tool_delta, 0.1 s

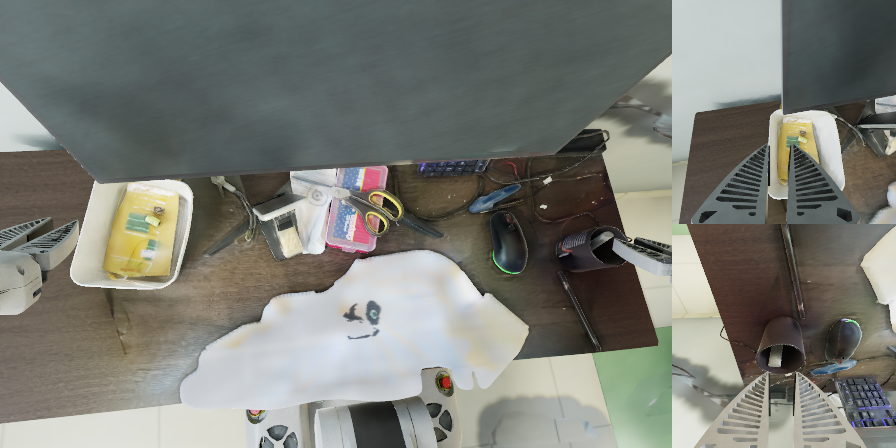R 557 630 174, -7 84 54, -100 -2 -9, 31. L -299 568 158, 5 81 58, 100 -1 -8, 25. Camera 772, 10 95 30, 99 -11 0

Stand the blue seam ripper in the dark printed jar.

R479509489501502515501 L500500500500500500501
